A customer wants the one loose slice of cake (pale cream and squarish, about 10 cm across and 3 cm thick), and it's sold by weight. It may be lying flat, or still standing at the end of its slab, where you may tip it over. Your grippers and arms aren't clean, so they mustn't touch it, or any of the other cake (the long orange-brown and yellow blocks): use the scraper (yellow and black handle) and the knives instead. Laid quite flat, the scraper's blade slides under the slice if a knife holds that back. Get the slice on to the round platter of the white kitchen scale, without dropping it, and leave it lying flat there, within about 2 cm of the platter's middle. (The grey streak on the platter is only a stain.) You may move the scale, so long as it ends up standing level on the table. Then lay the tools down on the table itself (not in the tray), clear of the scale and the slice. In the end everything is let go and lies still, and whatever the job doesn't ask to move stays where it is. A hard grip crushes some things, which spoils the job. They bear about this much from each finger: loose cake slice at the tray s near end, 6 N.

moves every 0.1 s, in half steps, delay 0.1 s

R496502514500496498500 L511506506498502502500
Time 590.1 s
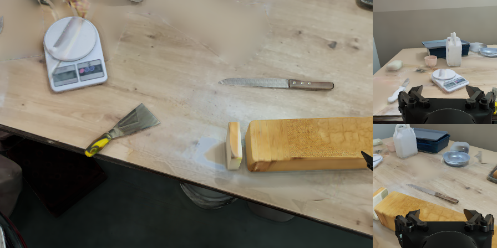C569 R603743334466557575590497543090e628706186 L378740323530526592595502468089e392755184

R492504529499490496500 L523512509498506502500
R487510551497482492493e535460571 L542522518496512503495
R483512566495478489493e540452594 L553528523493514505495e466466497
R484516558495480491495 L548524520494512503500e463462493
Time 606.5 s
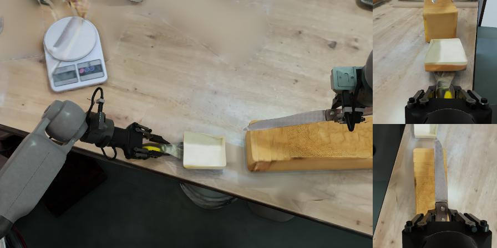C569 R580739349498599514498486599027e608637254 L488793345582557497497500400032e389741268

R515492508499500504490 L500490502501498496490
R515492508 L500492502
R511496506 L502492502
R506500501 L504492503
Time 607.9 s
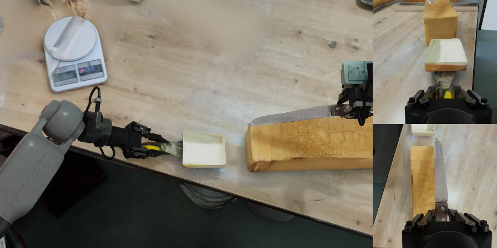C569 R583738352495599515498485599027e609638256 L487791346583556498497500400032e388741268

R486534559500500512490 L467472524
R486534557498502512490 L466474526
R486536557500502512490 L466482526500492500490
R484536560500500512490 L464488527500488500490
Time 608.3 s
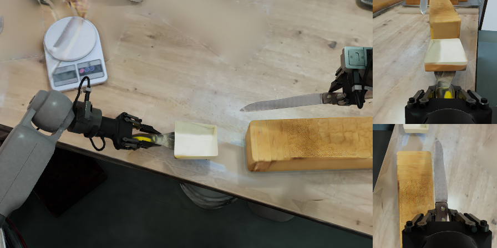C569 R580745364486598515500484599027e608644266 L481785351583555499499500400032e387738269

R486538563500500512490 L460490527498486500490
R490524541499500506490 L476494517498492500490
R489532535499500508490 L473500519500488500490
R484540546500500512490 L466502526500482500490
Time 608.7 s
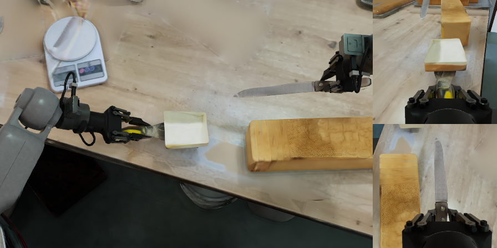C569 R578751372480597515501485599027e606650274 L476783355583555505506500400032e385737268

R487552551500500514490 L458504527500480500490
R488560545500500514490 L462502525500480500490
R489564541500502512490 L462502525500480500490
R489568537500500512490 L462502525500480500490
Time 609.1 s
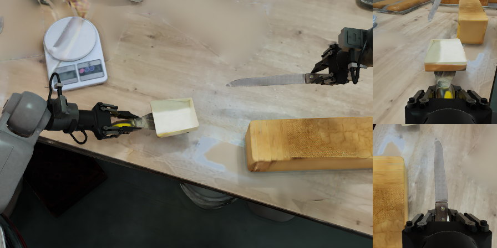C569 R576762383469594516503484599027e604659283 L467783362581555519522500402032e382737264

R491542521499500508490 L476502513498488502490
R493544521499502508490 L478502513498488502490
R486550532502500512490 L471500520500484500490
R487568535500500514490 L460500527500480500490
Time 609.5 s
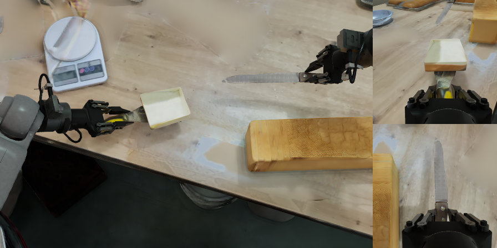C569 R574770387463592517504484599027e602667289 L462783365579555526531500405032e380737261

R493546519499500508490 L474504515500488500490
R494548515499500506490 L476502515500488500490
R489556521501500510490 L467500524500480500490
R492568517499500510490e487574524 L460502525500480500490
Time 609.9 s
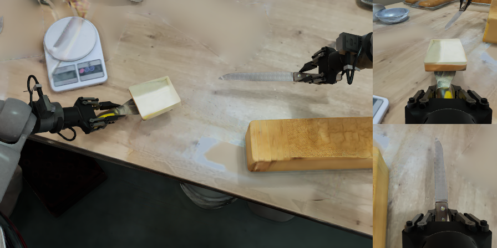C569 R573782393456588517505483598027e599679295 L455783371574555537545500411032e378737258

R493572507499500510490e489572519 L456502528500478500490
R491572505501500510490 L449502538500472500490
R496558499 L440502538500468500490
R496538499 L442502539500470500490
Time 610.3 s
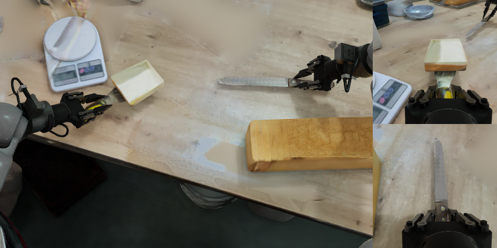C569 R573794394452586517506484599027e597690298 L446783377567555549559500419032e377737255

R493516505 L445502537500470500490
R491508505 L442500539500470500490
R492502503500500502514 L442502539500470500490
R492500501 L442502541500470500490
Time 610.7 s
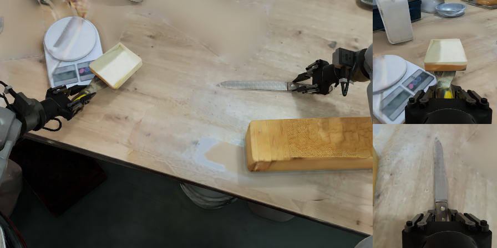C569 R573798394451586517506484599027e596693299 L434783386554555563576500435032e377739253

R496494501500500502517 L444502539498470500490
R496490501500500502510 L444502541498468500490
R506466501502500500507 L444502541500470500490
R516446500 L446502539500470500490
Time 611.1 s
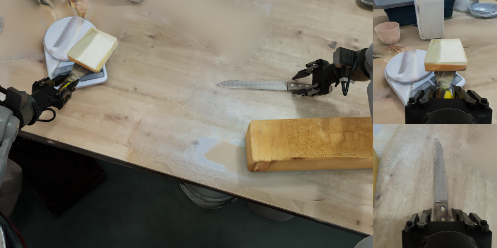C569 R573796394451586517506484599044e596693298 L422783395539556574588500453032e378741253

R514458502 L465504522500482500490
R518466500 L478502515500488498490e495490505
R517468496 L478504517500488500490e493486507
R520462501 L474502517500488502490
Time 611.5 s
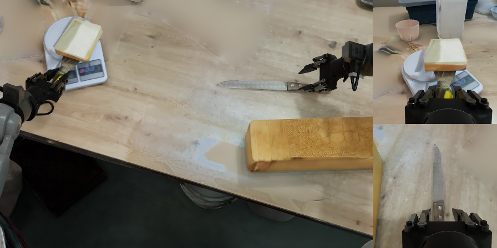C569 R577788393451585517506484599046e599689297 L414784400528555579594500467032e380742255

R518466502 L480500513500490500490
R514472502 L485502510500492500490
R510482501 L491502507e493486505
R508486501 L491502505e489482505
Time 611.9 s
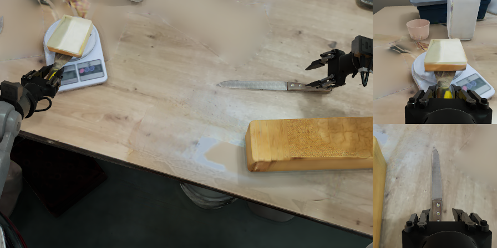C569 R579783394451585517506484598046e600687296 L412784402524555580596500472032e380742256

R508486501 L487502504500496502490
R510484501 L487502506500494502490
R510484501 L491502505
R508484501 L493502505500496500490e491482505
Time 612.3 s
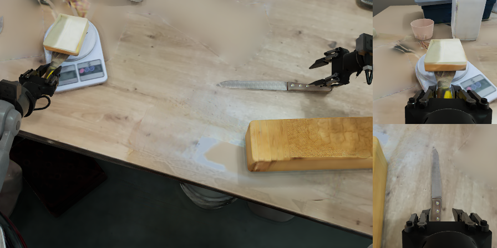C569 R581780393451586517506484599046e600686295 L410784403521555580597500475032e379740256

R506486503 L491500505e487478504
R502492502 L494502501
R498496502
R496496501
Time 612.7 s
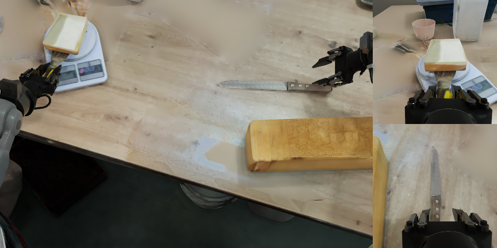C569 R583779393451586517506484598046e601686295 L409784404520556581597500476032e378738257

R496496501 L496500501
R496496501 L496500501
R496498499
hold
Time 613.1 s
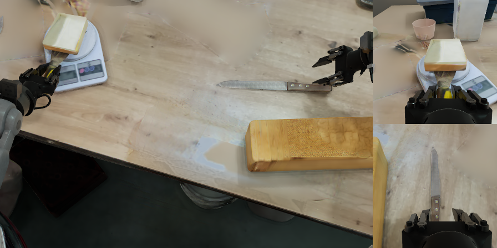C569 R583779393451586517506484598046e601685295 L409784404520555581597500476032e378738257

hold
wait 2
L499498504496500501490
L497496506490500503490
L498488514484500502490
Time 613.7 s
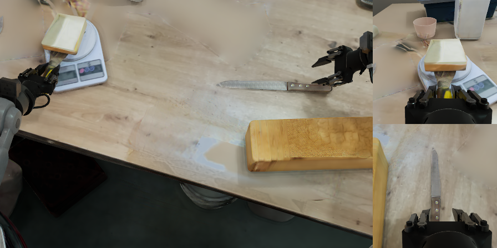C569 R582779393451585517506484598046e601685295 L408784404519558579597500477032e378736259

L500486518477500503490
L499484520477500503490e491398565
L495484520477500505490
L486488516475500509490
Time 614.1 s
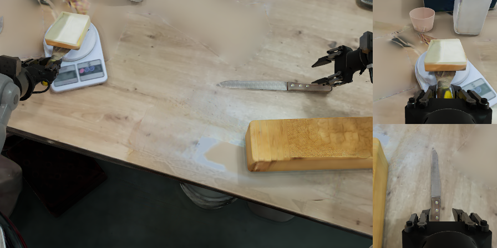C569 R582779393451585517506484598046e601685295 L410781407519571568597497476032e380720271

L486488516473498508490e530354579
L490488511477500509490
L481488506478500511490
L478494481487498508490e519422521
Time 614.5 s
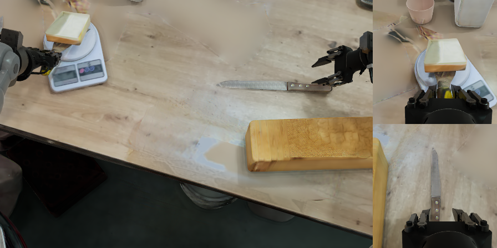C569 R582779393451585517506484598046e601685295 L410779409518582554597494477031e383697282

L477496463495500507490
L485506446
L497506443
L503500444e467470463
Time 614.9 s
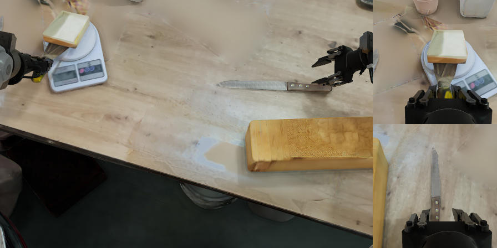C569 R582779393451585517506484598046e601685295 L405778402514584553597498478031e381689280

L503500444e471466464
L497502443
L499504449
L505504464
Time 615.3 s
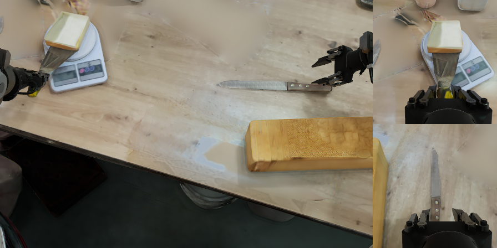C569 R582779393451585517506484598046e601685295 L404778391515584553597497477031e374684272

L506500473506500499490e487478476
L501500474510500497490e486476472
L498504469506502499490
L501506476504502499490
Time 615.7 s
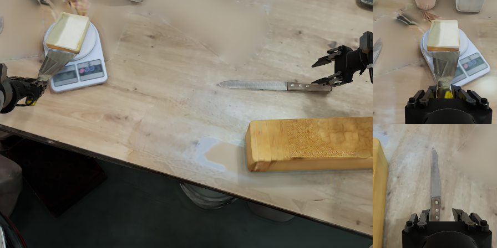C569 R582779393451585517506484598046e601685295 L404777387516581557597497477031e371681267

L504502484504502499490
L502502484506500499490
L500500484508500499490e491490479
L503502480508500499490e491490479
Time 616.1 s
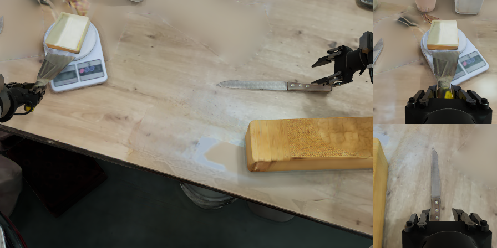C569 R582779393451585517506484598046e601685295 L403777384516577562597498477031e368681262

L502504484
L503506490
L502502498
hold
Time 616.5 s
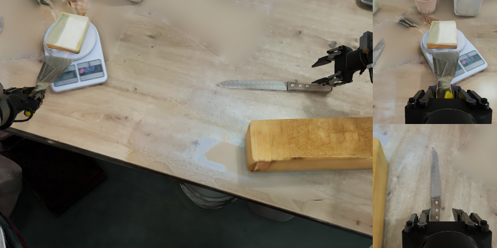C569 R582779393451585517506484598046e601685295 L403777382517576563597498477031e367681260

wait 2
L525504493502504500490
L546508486504506499490
L567512479506508497490
L572516477506508497490
L576516476506508497490
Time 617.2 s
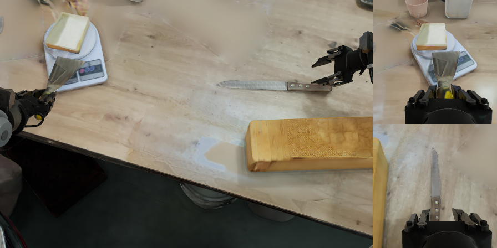C569 R582779393451585517506484598046e601685295 L412778380519573566596498474031e367681260

L551510483504506499490
L553510483502506498490e498520502
L563510484506506499490e499526504
L578516476506508497490
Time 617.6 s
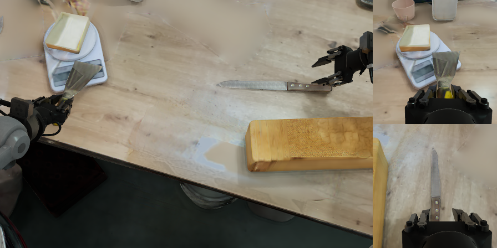C569 R582779393451585517506484598046e601685295 L425780377523569569595499469031e367684260

L553512481502506498490
L550510485502506498490
L560508486506506497490
L578516476506510497490e506526513
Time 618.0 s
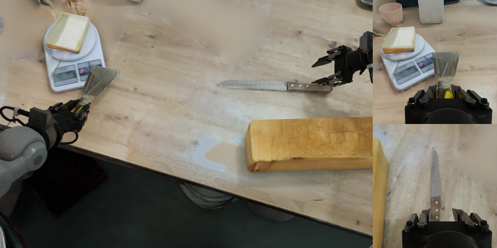C569 R582779393451585517506484598046e601685295 L436782374527566570594499466031e368687262

L553512481504506499490e503524506
L551510483504506499490
L563510482506506499490
L578516476506508497490
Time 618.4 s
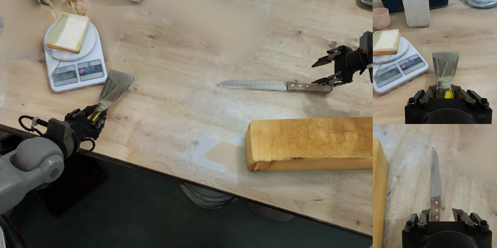C569 R582779393451585517506484598046e601685295 L445783371529563572593500463031e369690264

L549512482502506498490
L530534488502504498490e507532509
L525556493506502497490e510550513
L520552489
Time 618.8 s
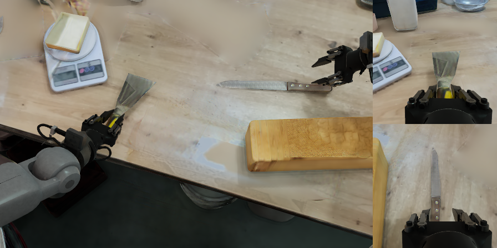C569 R582779393451585517506484598046e601685295 L455788368533559574591500459031e371694268

L505536495
L499528504
L500530500498500502490
L500522498496500503490
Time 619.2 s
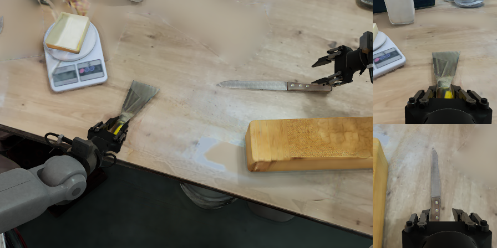C569 R582779393451585517506484598046e601685295 L457796367534559574591500459031e373699270

L500508500
L500504500
L498502500498500500523
L498502500498500500523
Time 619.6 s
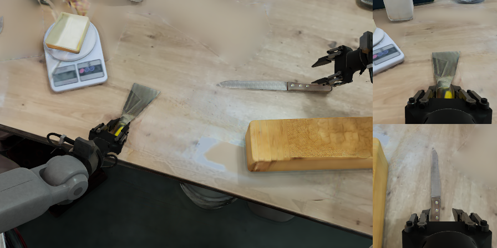C569 R582779393451585517506484598046e601685295 L457797367533560573591500458032e373699271

L497482496500500500523
L496464487500500500509
L492434471
L490418456e457482432
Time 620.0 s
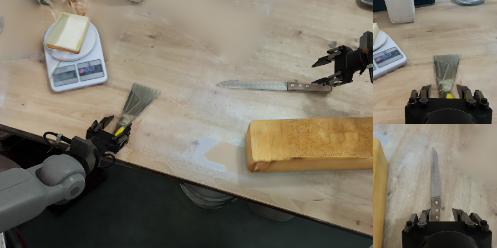C569 R582779393451585517506484598046e601685295 L455790365533560573591500459055e370697266

L491426459e461492432
L497442463
L501470478
L503490492
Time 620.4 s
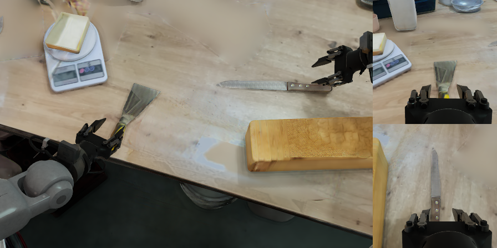C569 R582779393451585517506484598046e601685295 L453779359533560573591500459055e365695257

hold
L501502496
hold
hold
hold
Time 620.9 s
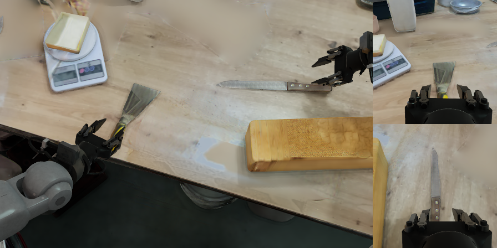C569 R582779393451585517506484598046e601685295 L454778358533560573591500458055e364694256

hold
hold
hold
hold
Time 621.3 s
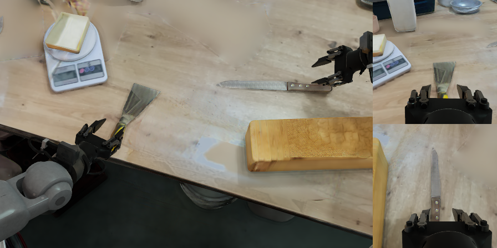C569 R582779393451585517506484598046e601685295 L453778358533560573591500458055e364694256

hold
hold
hold
hold
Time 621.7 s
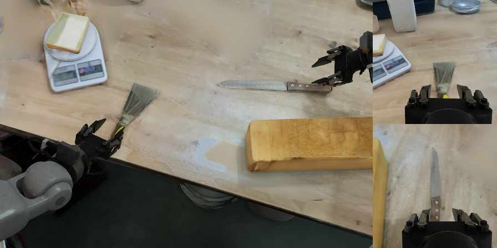C569 R582779393451585517506484598046e601685295 L453778358533560573591500458055e364694256

hold
hold
hold
hold
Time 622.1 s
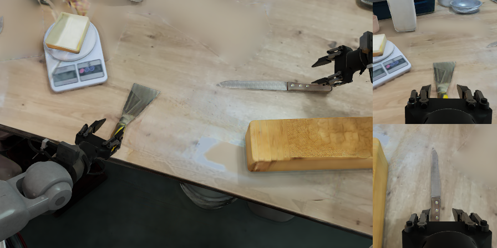C569 R582779393451585517506484598046e601685295 L453778358533560573591500458055e364694256

done
